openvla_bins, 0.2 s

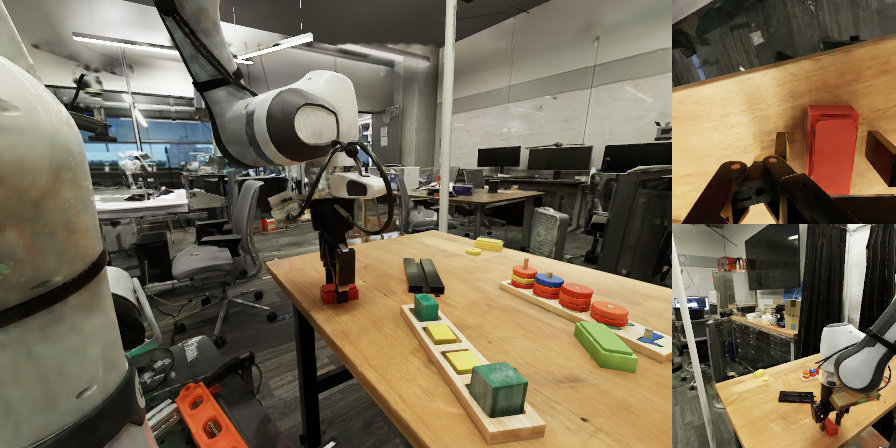R 0 118 488, 3 98 21, -27 -20 94, 57. Camera 237, -3 -98 -21

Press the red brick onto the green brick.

128 128 128 128 128 128 178
